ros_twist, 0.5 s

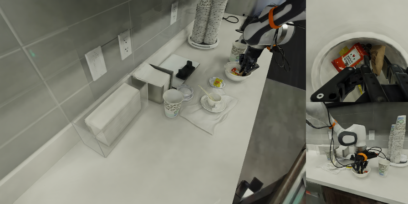R 520 -294 39, -1 0 -100, -90 44 1, 25. Camera 278 593 606, 51 -45 -73, -65 -76 1

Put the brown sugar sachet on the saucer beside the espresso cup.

twist: {linear: {x: -0.001, y: -0.001, z: -0.001}, angular: {x: 0.00, y: 0.00, z: 0.00}}
gripper: {position: 0.025}
